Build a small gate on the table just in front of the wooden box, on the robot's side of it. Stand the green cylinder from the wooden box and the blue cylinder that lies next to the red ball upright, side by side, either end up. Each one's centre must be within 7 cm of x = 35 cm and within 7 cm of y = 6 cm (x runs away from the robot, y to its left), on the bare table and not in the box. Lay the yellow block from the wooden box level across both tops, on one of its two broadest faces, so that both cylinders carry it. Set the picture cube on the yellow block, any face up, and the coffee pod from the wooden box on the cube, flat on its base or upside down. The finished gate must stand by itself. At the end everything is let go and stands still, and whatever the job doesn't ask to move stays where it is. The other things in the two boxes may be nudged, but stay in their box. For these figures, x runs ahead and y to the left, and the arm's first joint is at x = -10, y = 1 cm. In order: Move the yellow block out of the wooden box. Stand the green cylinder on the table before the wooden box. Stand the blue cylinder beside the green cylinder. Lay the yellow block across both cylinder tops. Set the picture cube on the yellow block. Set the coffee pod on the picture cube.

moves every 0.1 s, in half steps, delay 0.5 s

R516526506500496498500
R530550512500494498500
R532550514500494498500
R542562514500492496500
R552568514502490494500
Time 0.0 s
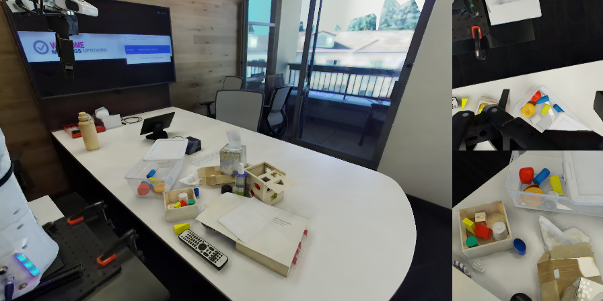C526 R380524420478598501439485578088e357463305

R560578514502488494500
R552564510502490494500
R552566510500490494500
R554568512502488494500
R560576514502488494500
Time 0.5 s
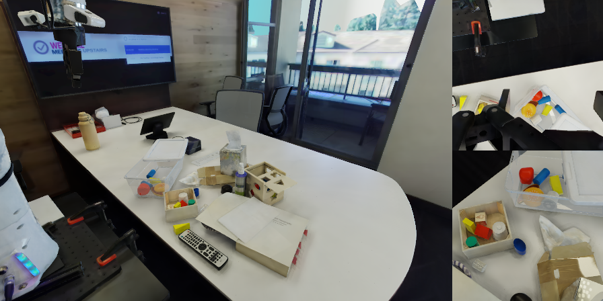C526 R384533421479598501437486576088e358461308

R552564512502490494500
R552566512500490494460
R554568512500488494460
R560576514500488494460
R552564510500490496460
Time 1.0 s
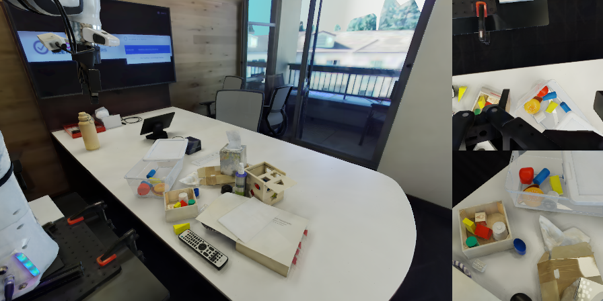C526 R392546423482598501433487573088e360459313

R552568512500488496464
R556570514502488494473
R560578514502486494482
R550564510500490496491
R552568512500490496500
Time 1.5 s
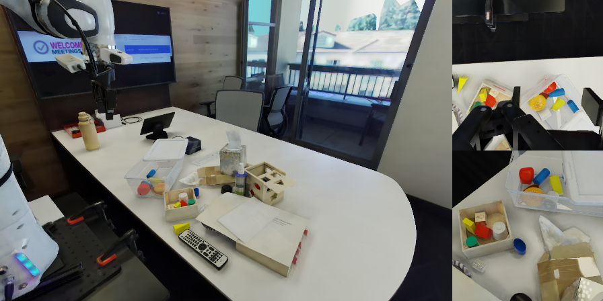C526 R400559425484599500429488569058e365456320

R556572514500488494500
R560580514502486494500
R550566512500488496500
R552570512500488496500
R556572514500488494500
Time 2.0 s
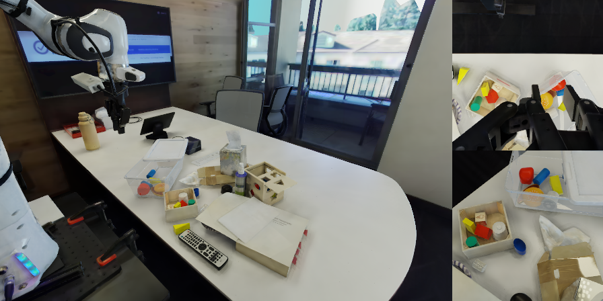C526 R408571427486599500425489565031e371454329

R562578519502488494500
R552566516502490496500
R552568516500490496500
R556572520500488496500
R562578525502486494500
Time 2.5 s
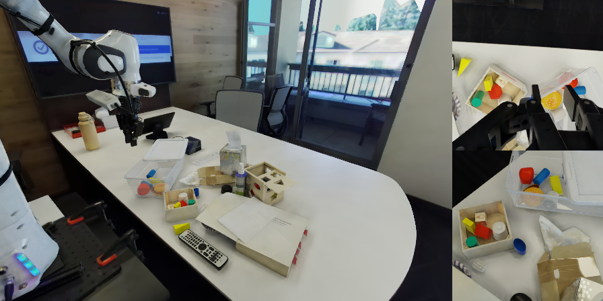C526 R415584429489599500421491561031e378453340

R554564522502488496500
R554570522500488496500
R558572522500488496500
R564580525502488494500
R554568522502490496500
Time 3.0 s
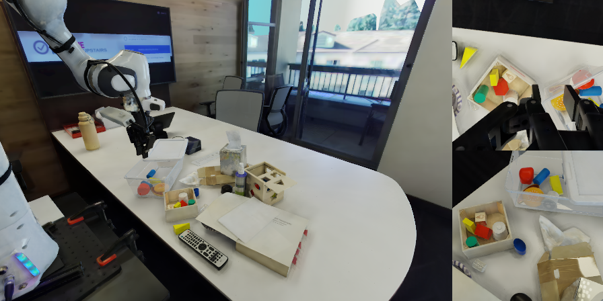C526 R423597430492600500418493557031e387455351

R556572522502488496500
R558576524502488496500
R564582525502486494500
R554568522502488496500
R556574522502488496500
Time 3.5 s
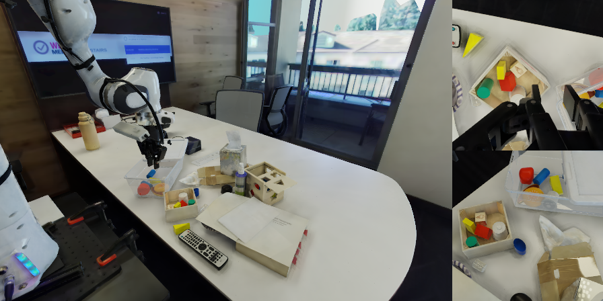C526 R431610432494600500415495553031e398460362

R558576524502488496500
R562580525502488494500
R556570522502488494500
R550564520502490494500
R546556518502490496500
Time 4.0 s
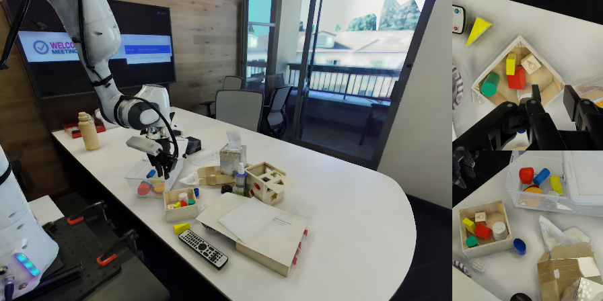C526 R438622434496600500412496548031e407467372

R542548518502490496500
R538542516502490496500
R534536514502492496500
R530530512502492496500
R528524512502492496500
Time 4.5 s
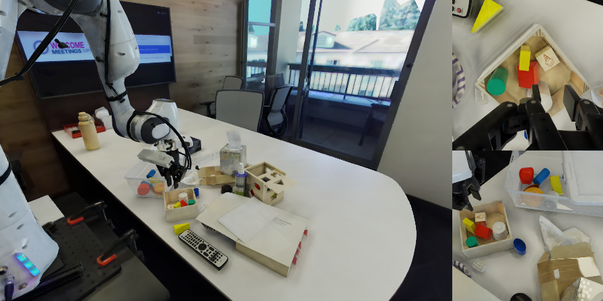C526 R445634436497600500410498544031e415475379

R528522510502494496500
R528520510502494496500
R528520510502494496500
R524516510502494496500
R522512508502494496500
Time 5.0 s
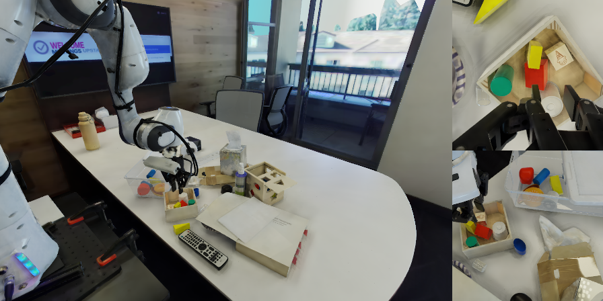C526 R449640437498600500409498541031e418481383

R518508508502494496500
R518504508502494496500
R516502506502496496500
R516502506502496496500
R512502504
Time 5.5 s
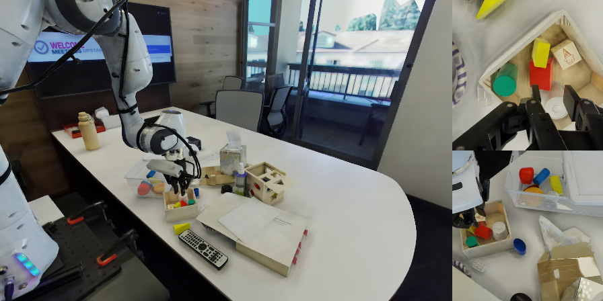C526 R450643437499600500409499541031e420483385

R508502504
R504502504
hold
hold
hold
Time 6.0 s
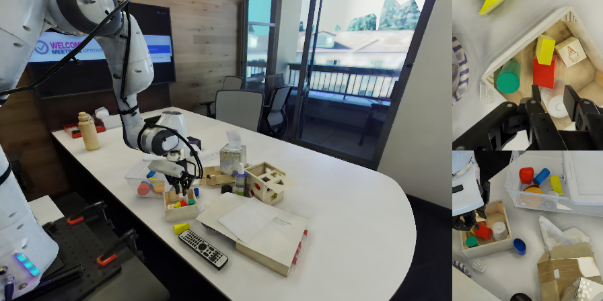C526 R452643438500600501408500539031e420484385

hold
R494510502
R492522504
R490534502
R492542502
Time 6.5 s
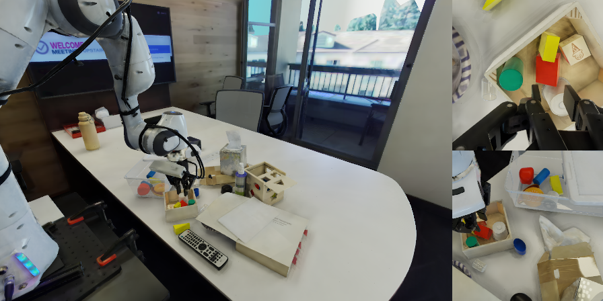C526 R453644439500600501408500538031e420485386

R494538496
R498532490
R498520486
R498510482
R496504482
R494500480
R492500476
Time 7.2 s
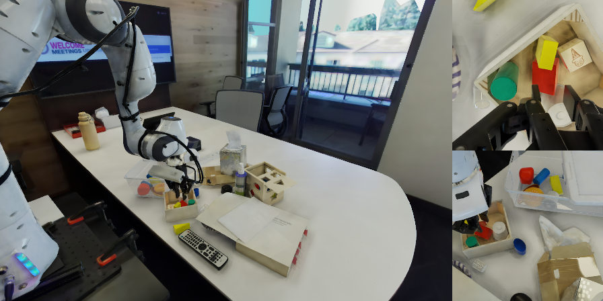C526 R451650438500600501407500537031e421488388

R490498474
R490498472
R488498472
R490496476
R492494482
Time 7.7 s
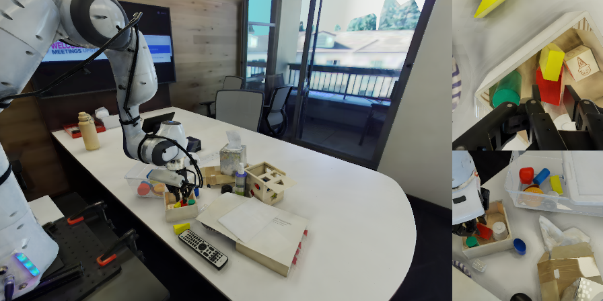C526 R451652436501600501407500538031e422490389

R494494486
R494492490
R494492490
R494492490
R494492490
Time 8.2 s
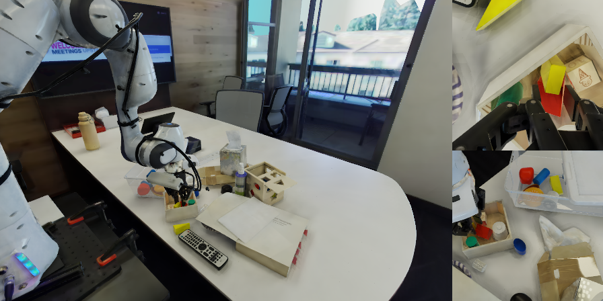C526 R451653433501600501408501538031e422490389

R496492492
R498490496
R498490500
R496492502
R494496502
R496498502
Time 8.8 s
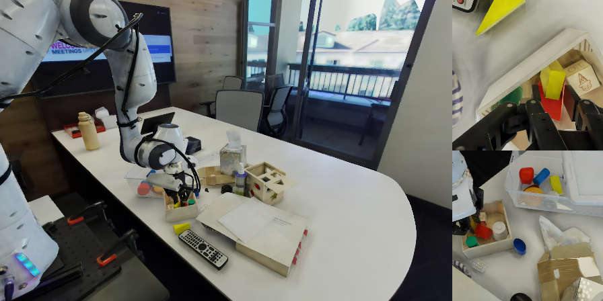C526 R450653432501600501408501538031e422490389

hold
hold
hold
hold
hold
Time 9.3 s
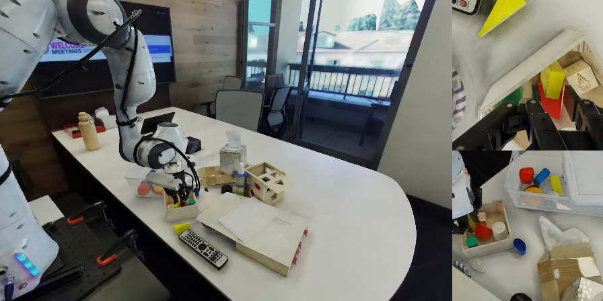C526 R450652431501600501408500538031e422489388

R500502500500500500469
R500502500500500500469
R500502500500500500472
R500502500500500500481
R500502500500500500485
R500502500500500500485
R500502500500500500485
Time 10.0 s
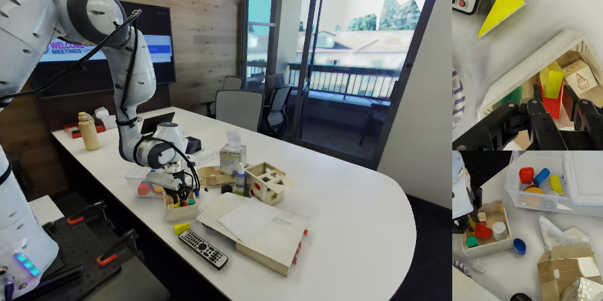C526 R450652432501600501408500539019e422488388

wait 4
R490474494
R480448488
R474408490
R474376492500498500490
R510368518498486500490
R544372540498474500490
R568406553500466500490
R580442557500464500490
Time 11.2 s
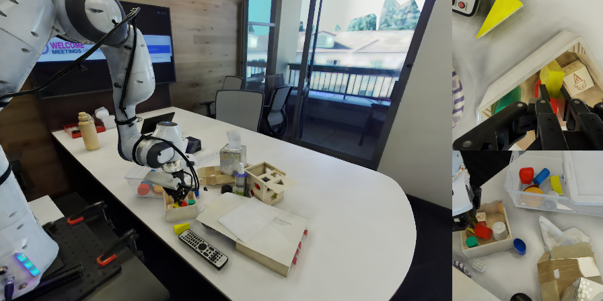C526 R449649431501600502407500538015e421485385

R580472561500464500490
R575500567498464502490
R573518575498466502490
R575532581500466502490
R561534569500474502490
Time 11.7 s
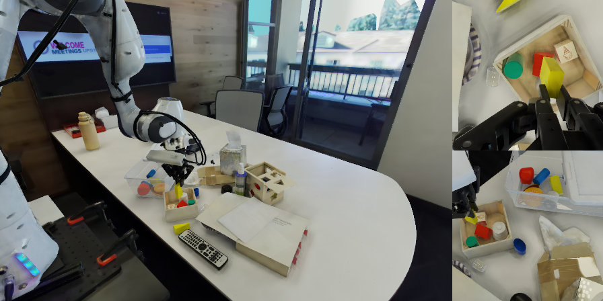C526 R455628438501600502403500525015e417475377

R559548564500474502490
R559558562500472502490
R561566565500470502490
R558578558500474502490
R548582552500480502490
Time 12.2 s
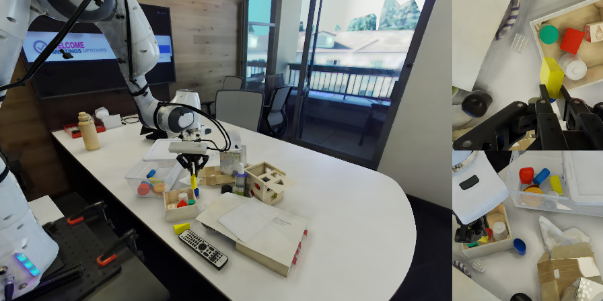C526 R468627448501600501400500505015e423480378

R538580544500484502490
R528570538500486500490
R522554532500490500490
R516544526500492500490
R512536522500494500490
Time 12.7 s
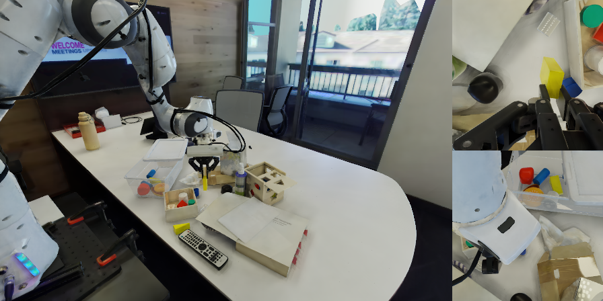C526 R477636455500600501401500490015e430491382

R508532518
R506532514
R504530514
R504530512
R506532514
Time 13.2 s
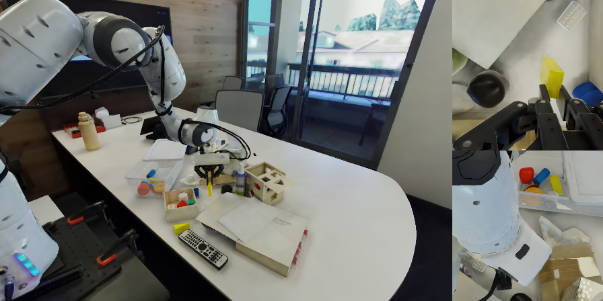C526 R480645459499600501401500485015e435500386

R506526514
R508520514
R508516514
R508512514
R506512514
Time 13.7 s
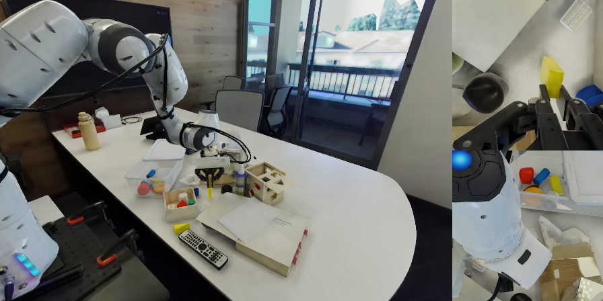C526 R480649459499600501401499485015e436503386

R504510512
R502508510
R502506506
R502502502
hold
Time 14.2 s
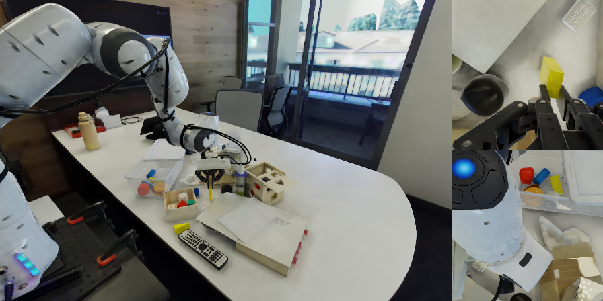C526 R481650459499600501401499484015e436505387

hold
hold
hold
hold
hold
